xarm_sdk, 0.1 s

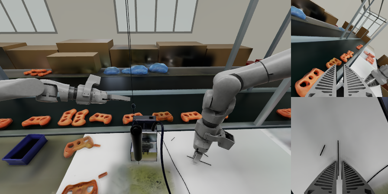R 202 -221 16, 0 0 -100, -91 42 0, 13. L 418 126 221, 37 -85 -38, -67 -52 52, 20. Base. Camera -117 27 579, 84 -1 -54, -1 -100 0
right.set_servo_cartesian([202.4, -220.8, 16.5, 179.8, -0.1, -114.9])
right.set_gripper_position(92)
left.set_servo_cartesian([418.3, 126.2, 220.9, 125.8, -49.9, -5.3])
left.set_gripper_position(145)
base.move(0.0, 0.0, 0.0)

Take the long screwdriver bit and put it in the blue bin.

right.set_servo_cartesian([202.5, -221.0, 15.4, 179.8, -0.1, -114.9])
right.set_gripper_position(95)
left.set_gripper_position(140)
base.move(-0.1, 0.2, 0.0)
